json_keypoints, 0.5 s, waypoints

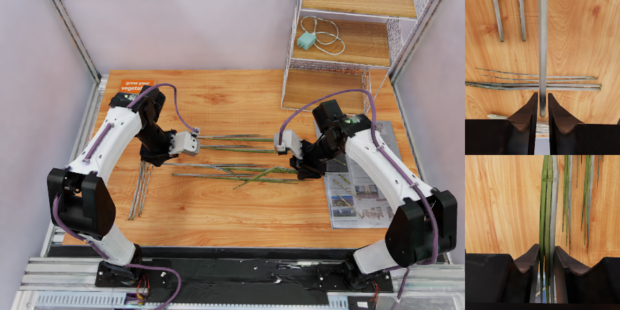R 254 -160 140, 2 54 -84, 100 -9 -3, 14. L 284 240 142, -3 -23 -97, -100 2 2, 6. Camera -168 8 960, 50 2 -86, 2 -100 -2
{"right": {"points": [251.6, -225.0, 241.0, 237.0, -158.9, 140.4, 270.6, -161.8, 139.3]}, "left": {"points": [287.6, 267.8, 259.2, 271.1, 240.4, 142.8, 297.3, 240.0, 142.1]}}

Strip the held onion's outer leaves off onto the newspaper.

{"right": {"points": [246.6, -264.2, 318.6, 239.8, -202.1, 215.0, 270.1, -207.3, 214.5]}, "left": {"points": [276.5, 293.0, 277.3, 265.5, 262.2, 161.3, 289.1, 263.5, 161.1]}}
